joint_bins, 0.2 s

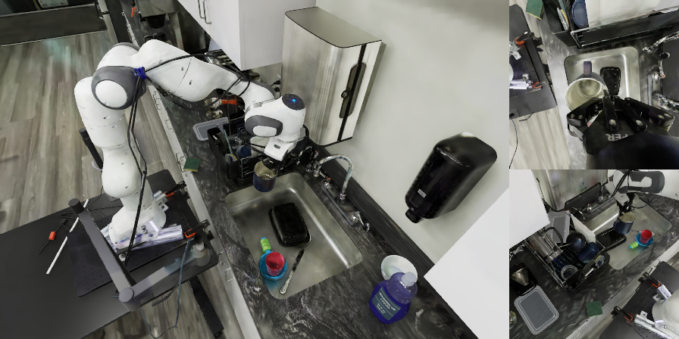R joints -17 3 -9 -123 11 122 73, 488 -202 379, 1 17 -99, 96 -28 -4, 6. Camera 8 -813 1172, 37 59 -71, 85 -53 0

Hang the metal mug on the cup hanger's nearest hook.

130 115 133 131 135 110 127 1
